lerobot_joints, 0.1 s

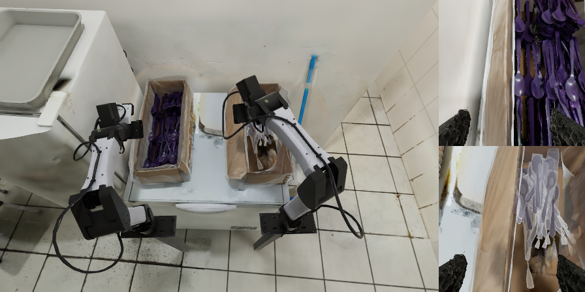R joints 27 89 89 -58 13 18, 358 -125 306, 55 4 -83, 8 -100 1, 78. L joints 13 74 58 -34 6 10, 352 330 243, 64 2 -76, 1 -100 -2, 68. Camera -164 -18 1021, 48 1 -88, -2 -100 -2
{"right_j1.pos": 27.4, "right_j2.pos": 89.0, "right_j3.pos": 88.9, "right_j4.pos": -58.3, "right_j5.pos": 12.7, "right_j6.pos": 18.3, "right_grip.pos": 83, "left_j1.pos": 12.7, "left_j2.pos": 74.3, "left_j3.pos": 58.0, "left_j4.pos": -33.6, "left_j5.pos": 6.4, "left_j6.pos": 9.7, "left_grip.pos": 73}

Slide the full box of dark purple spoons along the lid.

{"right_j1.pos": 35.0, "right_j2.pos": 97.2, "right_j3.pos": 89.9, "right_j4.pos": -47.3, "right_j5.pos": 20.9, "right_j6.pos": 27.7, "right_grip.pos": 78, "left_j1.pos": 13.6, "left_j2.pos": 78.9, "left_j3.pos": 49.7, "left_j4.pos": -10.9, "left_j5.pos": 10.3, "left_j6.pos": 9.3, "left_grip.pos": 66}
